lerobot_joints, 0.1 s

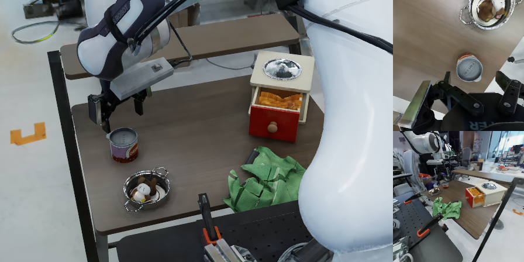R joints 11 47 13 -96 -19 141 6, 614 267 104, 0 -2 -100, -50 87 -2, 88. Camera -364 319 898, 74 -17 -65, -22 -98 0
{"j1.pos": 11.2, "j2.pos": 47.0, "j3.pos": 13.5, "j4.pos": -96.3, "j5.pos": -18.7, "j6.pos": 140.9, "j7.pos": 5.9, "grip.pos": 99}

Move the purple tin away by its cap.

{"j1.pos": 10.8, "j2.pos": 50.1, "j3.pos": 14.2, "j4.pos": -93.5, "j5.pos": -18.6, "j6.pos": 141.2, "j7.pos": 3.9, "grip.pos": 100}
